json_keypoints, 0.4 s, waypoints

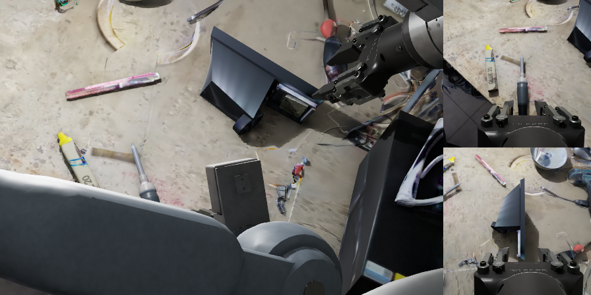R 532 -188 119, 33 21 -92, 84 -50 20, 47. L 398 4 26, 57 11 -82, 20 -98 0, 36. Camera 3 205 870, 48 -28 -83, -14 -96 24
{"right": {"points": [491.9, -212.8, 229.2, 503.9, -171.3, 112.4, 560.3, -204.7, 125.4]}, "left": {"points": [329.8, -10.0, 123.6, 403.2, -23.8, 25.6, 392.2, 31.4, 25.7]}}

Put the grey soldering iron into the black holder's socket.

{"right": {"points": [492.1, -212.3, 229.2, 504.2, -170.9, 112.4, 560.4, -204.1, 125.4]}, "left": {"points": [331.2, -9.5, 115.2, 404.4, -22.6, 17.1, 393.5, 31.5, 17.2]}}
